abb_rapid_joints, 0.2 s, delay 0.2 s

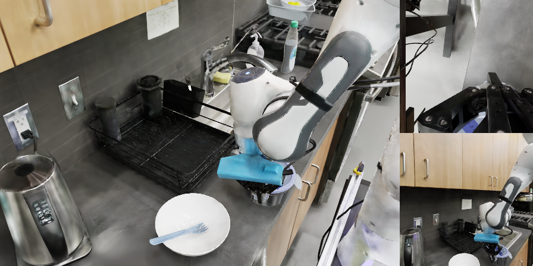R joints -2 -15 5 -170 -2 146 86, 272 6 73, -18 -4 -98, 97 14 -18, 0. Camera 107 600 726, 40 -69 -60, -87 -50 0
MoveAbsJ [-2.3,-15.2,5.3,-170.4,-1.6,145.7,85.6], vmax, fine, tool0;
g_MoveTo 0.0;

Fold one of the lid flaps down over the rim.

MoveAbsJ [-3.5,-10.9,4.5,-169.9,-2.4,149.6,84.3], vmax, fine, tool0;
